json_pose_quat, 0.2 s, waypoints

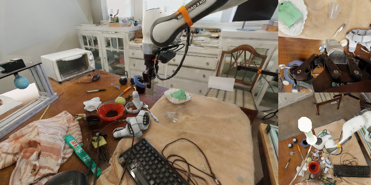R 668 -52 176, -2 1 -100, -2 100 1, 41. Camera 380 537 516, 45 -73 -51, -86 -52 -1
{"arm": {"position": [0.668, -0.052, 0.176], "rotation": [0.012, 0.011, -1.000, -0.006], "gripper": 0.041}}

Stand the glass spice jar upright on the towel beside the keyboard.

{"arm": {"position": [0.647, -0.024, 0.182], "rotation": [0.000, -0.005, -1.000, 0.001], "gripper": 0.001}}
